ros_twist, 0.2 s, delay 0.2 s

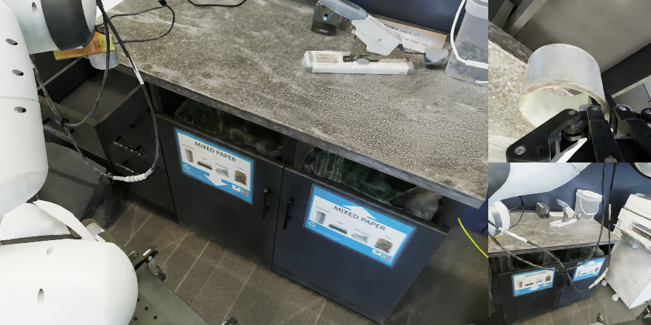R 456 681 74, 22 42 -88, -87 49 2, 10. Camera 50 -275 726, 47 44 -76, 68 -73 0

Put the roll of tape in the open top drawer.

twist: {linear: {x: -0.010, y: 0.005, z: -0.002}, angular: {x: 0.00, y: -0.01, z: 0.00}}
gripper: {position: 0.000}
